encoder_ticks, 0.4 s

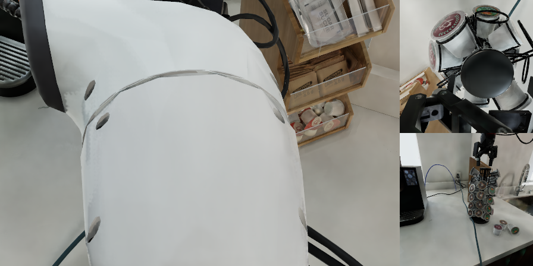R joints -1 11 14 -86 -3 97 15, 606 124 347, -2 -1 -100, 4 100 -1, 88. Camera 116 17 898, 57 8 -82, 15 -99 1
2037,2176,2211,1064,2009,3150,2221,88

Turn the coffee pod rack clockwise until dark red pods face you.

2031,2152,2208,1003,2014,3203,2218,88
